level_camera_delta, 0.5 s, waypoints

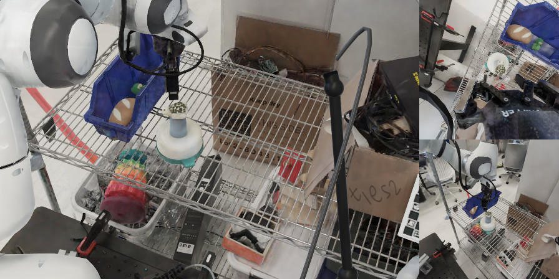R -92 851 972, 0 100 -1, -9 1 100, 81. Camera 1079, 0 73 69, 100 1 0

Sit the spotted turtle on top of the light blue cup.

done
